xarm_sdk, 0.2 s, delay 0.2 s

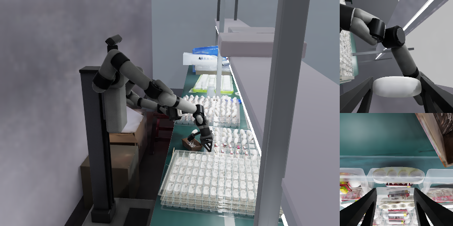R 549 -82 37, 29 -3 -96, 8 100 -1, 46. L 362 50 211, 53 -78 34, -15 31 94, 58. Camera 496 -1753 859, -10 93 -34, 99 11 0
right.set_servo_cartesian([549.0, -82.1, 37.2, -179.6, 16.7, 175.7])
right.set_gripper_position(430)
left.set_servo_cartesian([362.0, 49.9, 210.6, 70.1, 2.8, 33.4])
left.set_gripper_position(548)

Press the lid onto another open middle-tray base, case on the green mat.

right.set_servo_cartesian([552.3, -79.8, 28.4, -179.7, 16.7, 175.7])
right.set_gripper_position(436)
left.set_servo_cartesian([362.0, 49.9, 210.6, 70.1, 2.9, 33.4])
left.set_gripper_position(500)
